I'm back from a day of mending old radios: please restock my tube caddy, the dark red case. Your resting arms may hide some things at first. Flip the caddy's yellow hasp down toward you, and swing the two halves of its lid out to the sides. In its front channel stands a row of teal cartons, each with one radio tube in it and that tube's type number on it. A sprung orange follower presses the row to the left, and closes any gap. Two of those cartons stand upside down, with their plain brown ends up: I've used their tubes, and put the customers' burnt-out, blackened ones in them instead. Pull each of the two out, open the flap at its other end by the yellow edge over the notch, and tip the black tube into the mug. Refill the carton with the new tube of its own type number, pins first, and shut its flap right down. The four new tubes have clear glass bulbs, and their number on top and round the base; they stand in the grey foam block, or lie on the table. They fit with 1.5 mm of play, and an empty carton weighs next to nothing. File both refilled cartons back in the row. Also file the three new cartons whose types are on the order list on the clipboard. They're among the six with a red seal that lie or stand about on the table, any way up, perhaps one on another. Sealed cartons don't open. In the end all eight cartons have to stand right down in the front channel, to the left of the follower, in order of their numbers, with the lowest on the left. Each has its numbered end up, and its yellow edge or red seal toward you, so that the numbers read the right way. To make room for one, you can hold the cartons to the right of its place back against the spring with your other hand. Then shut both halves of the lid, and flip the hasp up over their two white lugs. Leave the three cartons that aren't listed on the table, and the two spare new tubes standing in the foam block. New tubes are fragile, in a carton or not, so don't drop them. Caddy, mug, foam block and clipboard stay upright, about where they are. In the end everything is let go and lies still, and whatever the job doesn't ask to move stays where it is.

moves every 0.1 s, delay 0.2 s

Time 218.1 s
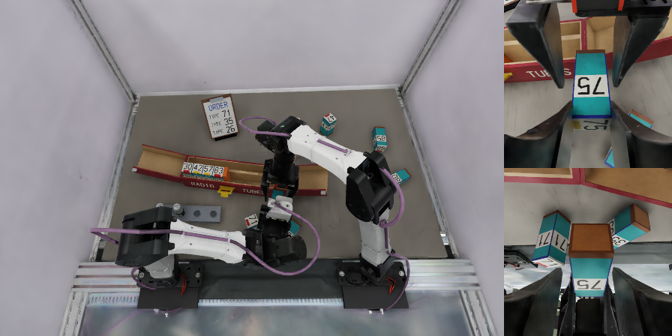C561 R510715337491597479599507487056 L508711329516527595598507482035

L499496501503499499490
L499496501503499499490
L499495501503499499490
R503489509 L499496501
R505477517 L500496501
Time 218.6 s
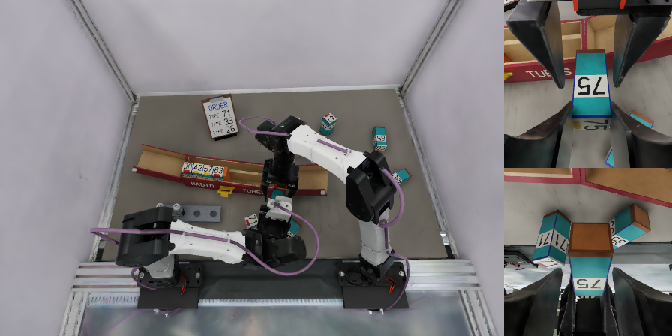C561 R510715337491597479599507487056 L508711329516526595598506482035

R506467523 L483495505496497498490
R507465526 L466493510490494495490
R510480515498498498500 L447488518483488490490
R510493504496497496500 L436487524477483485490
